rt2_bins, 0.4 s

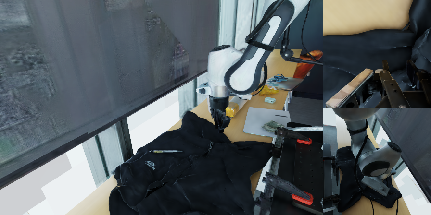R 573 -97 78, -1 -9 -100, -72 69 -5, 32. Camera 328 571 511, 58 -70 -41, -79 -61 -9

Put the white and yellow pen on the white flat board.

0 150 158 129 144 112 118 163
